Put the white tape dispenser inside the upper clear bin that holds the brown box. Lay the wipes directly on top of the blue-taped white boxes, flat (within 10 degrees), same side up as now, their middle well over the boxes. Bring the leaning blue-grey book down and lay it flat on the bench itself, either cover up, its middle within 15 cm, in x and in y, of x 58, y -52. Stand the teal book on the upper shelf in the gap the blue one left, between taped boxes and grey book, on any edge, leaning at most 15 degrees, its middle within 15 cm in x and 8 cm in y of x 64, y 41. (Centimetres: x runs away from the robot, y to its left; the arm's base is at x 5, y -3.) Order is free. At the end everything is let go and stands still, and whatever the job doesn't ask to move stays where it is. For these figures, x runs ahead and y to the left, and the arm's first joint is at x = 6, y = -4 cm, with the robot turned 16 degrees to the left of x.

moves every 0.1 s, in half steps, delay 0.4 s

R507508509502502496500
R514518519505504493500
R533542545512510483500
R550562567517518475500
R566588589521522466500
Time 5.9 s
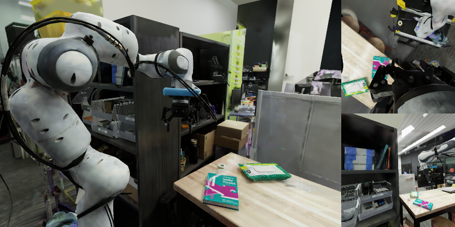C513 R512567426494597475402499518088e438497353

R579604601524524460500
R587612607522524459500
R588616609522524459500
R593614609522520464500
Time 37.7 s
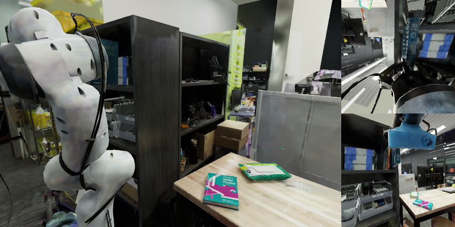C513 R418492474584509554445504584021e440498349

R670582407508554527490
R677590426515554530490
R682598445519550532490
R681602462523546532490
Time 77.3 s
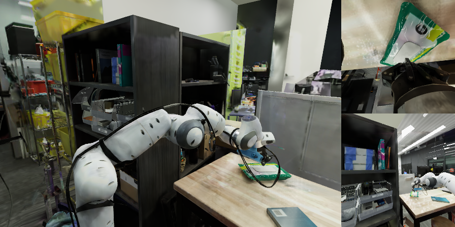C513 R640634489544586525451500587000e511557414

R506496496
R503500497
hold
hold
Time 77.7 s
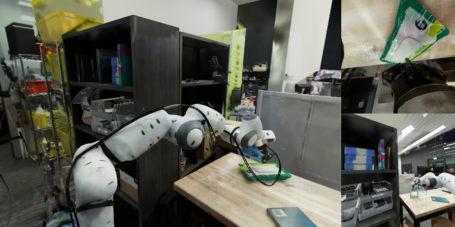C513 R642631489545585526451500587000e511557414

hold
hold
hold
hold
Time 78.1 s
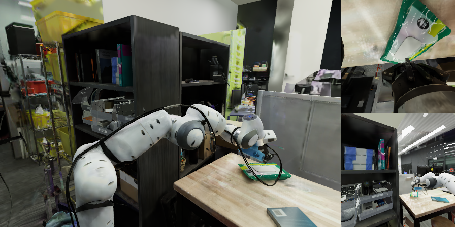C513 R642631489546585526450500587000e511557414

hold
R498508499
R497516501
R496534500
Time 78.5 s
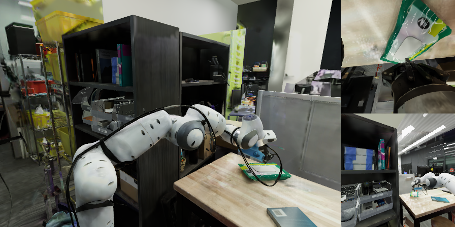C513 R642631489546585527450500587000e511558414

R496548500
R496560500
R497564503
R497558503
R498550504
R495542502
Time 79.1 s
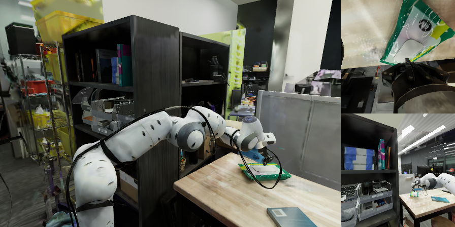C513 R642637489546585526450500587000e512560414

R490546498
R475546492
R460546483
R434544472
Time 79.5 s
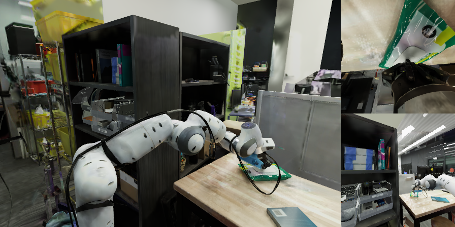C513 R642641489547584527450500587000e512563414

R411540460494498508500
R388540448493498512500
R370542438491498516500
R359542433490500518500
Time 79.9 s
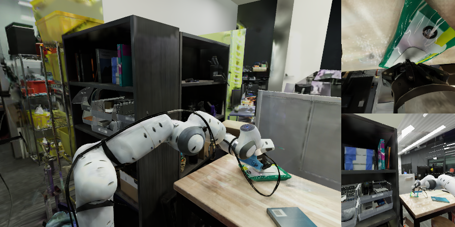C513 R642642489550582529450500587000e512560414

R353542431490500518500
R350544429490500519500
R349544427490498518500
R349544427490500518500
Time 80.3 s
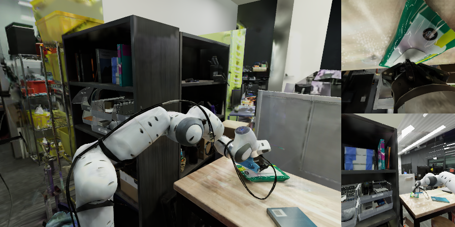C513 R635642485552580530450500587000e509551413

R349544427490500518500
R349542427490500518500
R349542427490498518500
R350542427491498516500
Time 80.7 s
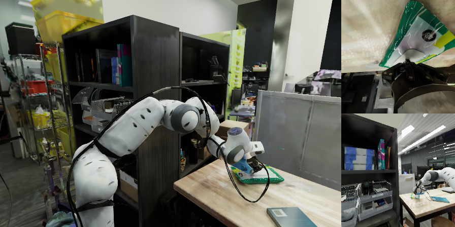C513 R624642480552580530450500587000e505539411

R352542428491498516500
R361542434491500516500
R369542440491500516500
R389534450491498516514
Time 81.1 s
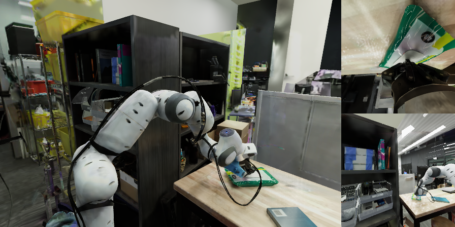C513 R612642474551581529450500587000e500530409

R409528459491498516509
R433508469492498514518
R453490478492500514510
R483472488493504512526
